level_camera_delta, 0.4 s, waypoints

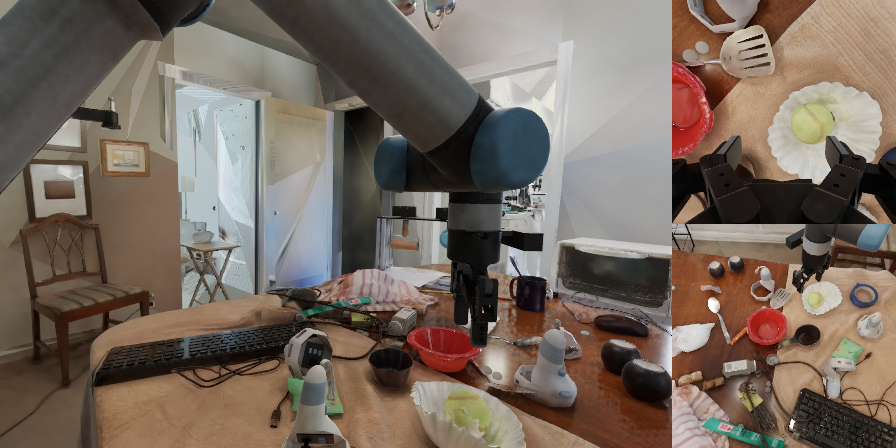R 210 205 496, 0 100 0, -7 0 -100, 74. Camera 354, 0 9 100, 100 -2 0

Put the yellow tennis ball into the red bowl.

R489533462500429501510
